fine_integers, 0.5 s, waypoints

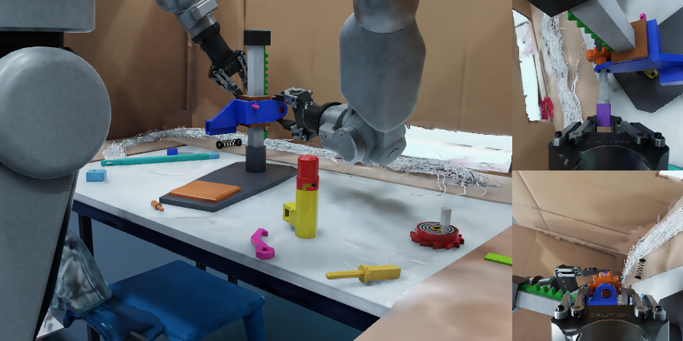R 548 25 136, 32 95 1, 26 -8 -96, 48. L 582 126 134, 39 -39 -83, -82 27 -51, 20. Camera -270 -672 272, 71 66 -24, 68 -73 1
54768,2542,13641,-15844,400,-4713,4827,58179,12608,13400,-16192,24115,-8603,1995

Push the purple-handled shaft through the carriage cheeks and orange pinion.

54825,2501,13688,-15936,447,-4663,779,57733,11552,13414,-16103,24249,-8596,0
